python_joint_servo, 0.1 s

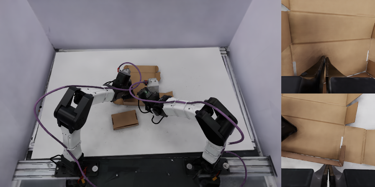R joints 48 101 59 -13 29 33, 318 -54 53, 70 5 -72, 8 -100 1, 0. L joints -31 114 66 -2 0 -36, 397 43 20, 56 -35 -76, -4 -92 39, 0. Camera -176 -4 969, 52 0 -85, -2 -100 -1
right.servo_j([0.829, 1.754, 1.023, -0.231, 0.506, 0.579])
right.gripper.move(0.000)
left.servo_j([-0.543, 1.986, 1.159, -0.033, 0.005, -0.627])
left.gripper.move(0.000)

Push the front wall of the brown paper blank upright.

right.servo_j([0.830, 1.756, 1.024, -0.221, 0.513, 0.576])
